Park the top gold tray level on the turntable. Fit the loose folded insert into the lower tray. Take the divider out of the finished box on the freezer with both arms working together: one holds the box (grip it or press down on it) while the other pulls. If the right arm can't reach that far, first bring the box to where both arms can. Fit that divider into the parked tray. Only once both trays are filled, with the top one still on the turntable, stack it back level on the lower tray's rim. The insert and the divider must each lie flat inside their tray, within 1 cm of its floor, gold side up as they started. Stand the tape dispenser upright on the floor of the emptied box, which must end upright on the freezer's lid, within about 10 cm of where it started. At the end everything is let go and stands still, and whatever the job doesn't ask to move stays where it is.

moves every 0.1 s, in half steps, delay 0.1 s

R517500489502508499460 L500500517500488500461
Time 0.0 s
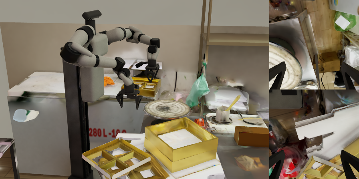C520 R496668646500600497594499465090e428582614 L532656736505600503531496595089e492590810

R539496477504516494460 L499498532498478501460
R564496460505530492469 L499498562500462500474
R577498455508536493490 L495500580500452500494
R593498447512542491500e547534500 L495500598502446499500
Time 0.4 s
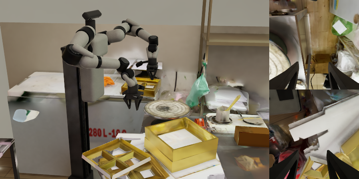C520 R505668639502600501586499449044e431586613 L533656746504600502507498600048e486574810

R601498444513546489500e552540502 L495500604501442502500
R607494442510548488500 L503490601500440500500e440422481
R606496446513548489500 L506490598499438498500e444446486
R591500458514540491500 L512488596501438496500
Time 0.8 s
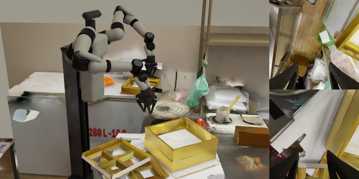C520 R526667626510599507564499423045e441593614 L529657767499600503465497594048e476554806

R578500463510534492500 L512486591498440494500
R557498475506526493500 L508492597499440496500
R547496483504518494500 L505496600499438498500
R525496493503508497500 L505494596499440498500e474490499
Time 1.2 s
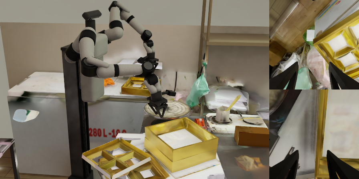C520 R537667620515598509548501412045e449600616 L530656785499600501429498570048e469548803

R512496498 L506494598499440498500e477496502
R507492495 L506494587499446498500
R507492495 L504496575499452498500
R508492497 L502496557499462498500
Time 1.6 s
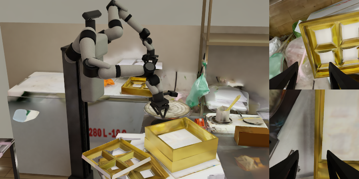C520 R538668620515598510547501412045e450601617 L531655803500600500408500538048e466546803

R508492497 L499500543500474500500
R506494498 L502500516500488500500
R502496499e503490501 L500502506
Re503490501
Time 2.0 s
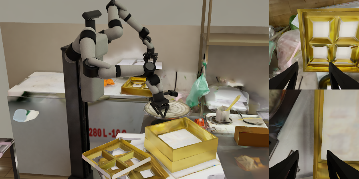C520 R538667620516598510546502411045e451600617 L531654808501600500404501527048e465546803

R503496497 L499504498
L499504498
R497504499
hold
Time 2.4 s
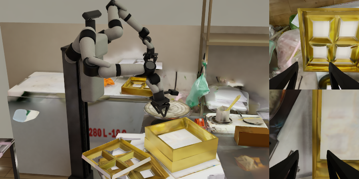C520 R539666619517598510546501411045e451599617 L531654808501600500404501527048e465546803

hold
hold
hold
hold
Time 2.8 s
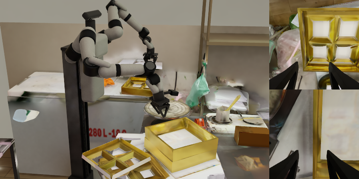C520 R539667619517598510546501411045e451600617 L531654808501600500404501527048e465546803

hold
R501520497
R502540493
R498562494
R499572498
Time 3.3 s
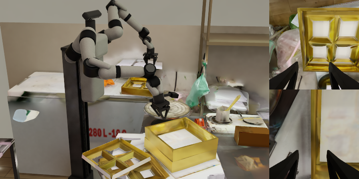C520 R539673618517598510546501411045e451602617 L531654808501600500404501527048e465546803

R500560500
R501546502
R503522501
R504506501
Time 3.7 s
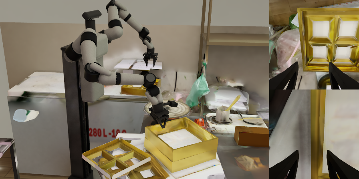C520 R538683619516598511546502411045e451607618 L531654808501600500404500527048e465546803

R504498499
R504498499
R503498497
R503498497
hold
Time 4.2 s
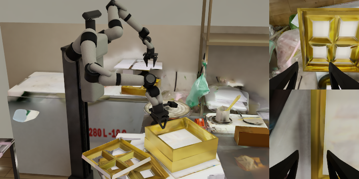C520 R538683619516598510546502411045e452608619 L531654808501600500404500527048e465546803

hold
hold
R501500502500500500460
R501500502500500500460
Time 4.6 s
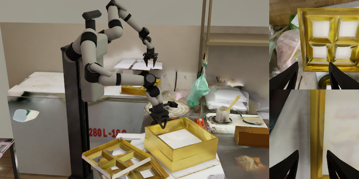C520 R538683619516598510546501411031e452608619 L531654808501600500404500527048e465546803

R500500500500500500470
R499500498500500500490
R499500498500500500494
R500500500500500500494
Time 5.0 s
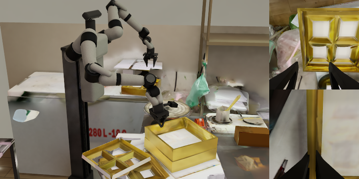C520 R538683619516598510547501411008e452607619 L531654808501600500404500527049e465546803

R500500500500500500494
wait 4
R500476500
R500454500
R502430506
R498420505500498500494
R489436528503486501494
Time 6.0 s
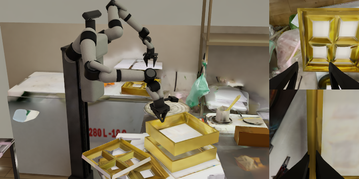C520 R540672620517598509548500412008e451603618 L531654808501600500404500527049e465546803

R483450547503476501494
R470478569503468503494
R469494579503462501494
R465498596500454500494
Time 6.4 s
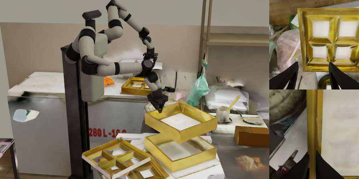C520 R535666632514598514565501424008e448596616 L531654808501600500404500527049e465546803

R461498608500446500494
R461494614500442500494
R462492612500444500494
R463494607500446500494
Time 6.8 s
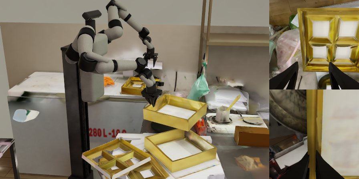C520 R527667655508598518589501455008e447593616 L531654808501600500404500527049e465546803

R466494606500448500494
R474498586500458500494
R481498575502466499494
R487516545500478500494
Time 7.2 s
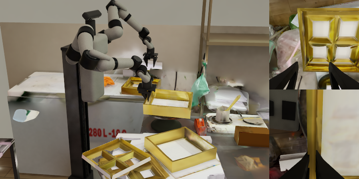C520 R521667672502598520599501483008e449592618 L531654808501600500404500527049e465546803

R489532529500486500494
R495536515500492500494
R498536505
R501520502
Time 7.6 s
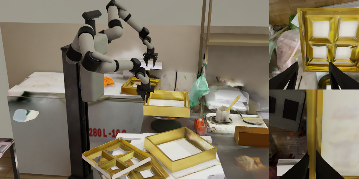C520 R519673675501598519599501490008e451594619 L531654808501600500404500527049e465546803

R501506504
R499502504
hold
hold
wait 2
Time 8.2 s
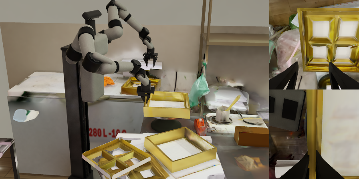C520 R519673676501598519599501490008e451595619 L531654808501600500404500527049e465546803

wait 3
R498502501501500502524
R500502500501500502524
R497502499501500502519
hold
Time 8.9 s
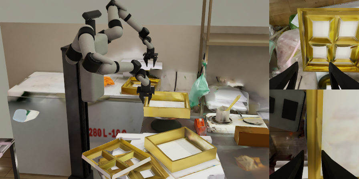C520 R519674676501598520600501490030e451595619 L531654808501600500404500527049e465546803

hold
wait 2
R502476499
R502454499
R492436495500502500500
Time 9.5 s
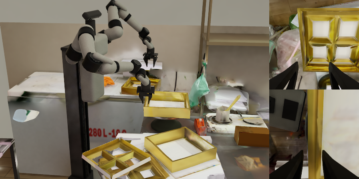C520 R519671677500598521600502492030e450593619 L531654808501600500404500527049e465546803

R489428481497506499500
R468450460498512501500
R455470448498514501500
R440494430499520503500
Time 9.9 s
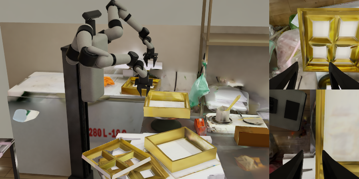C520 R514660672502598520599501487030e443585616 L531654808501600500404500527049e465546803

R436504425500522500500
R422512416500524500500
R412512406498526501500e392434508
R408518400499528503500e394430520
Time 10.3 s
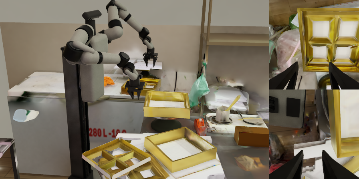C520 R499662657504598520596501473030e425577615 L531654808501600500404500527049e465546803

R417514396498528501500
R427516388497530497500
R422524390497530499500
R418536394499530503500
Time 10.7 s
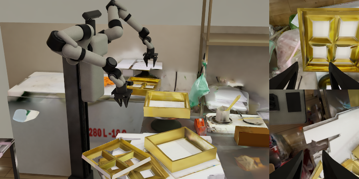C520 R484666638508598519590501456030e409567619 L531654808501600500404500527049e465546803

R425538393499528503500
R431544398500528500500
R432550397500528500500
R434554396501528502500
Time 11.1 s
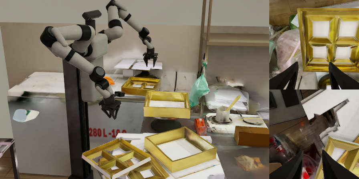C520 R471674617511598517581501441030e403564622 L531654808501600500404500527049e465546803

R438552399501526502500
R446548411498524501500
R456542420498520501500
R472528442499514498500
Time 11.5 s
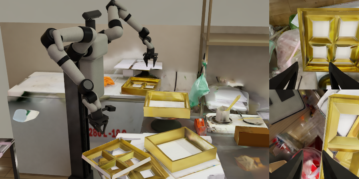C520 R458684598512598514569502428030e404566621 L531654808501600500404500527049e465546803

R485520459499510498500
R497512486
R507504495
R508500499
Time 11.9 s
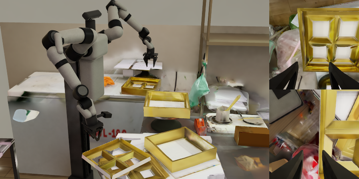C520 R455687594512598514566502425030e405568619 L531654808501600500404500527049e465546803

R508498499
R508498499
R508498497
R504500499
hold
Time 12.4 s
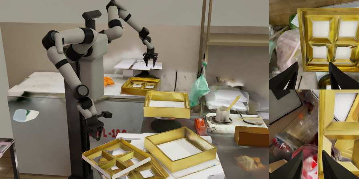C520 R456687593513598513566502425030e406569619 L531654808501600500404500527049e465546803

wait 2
R501514496
R501530491
R500542489
R499546492
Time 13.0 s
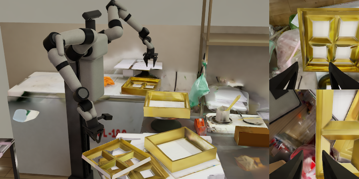C520 R456692592513598513566501425030e408572618 L531654808501600500404500527049e465546803

R500540494
R500534494503498501500
R501518497
R500506500
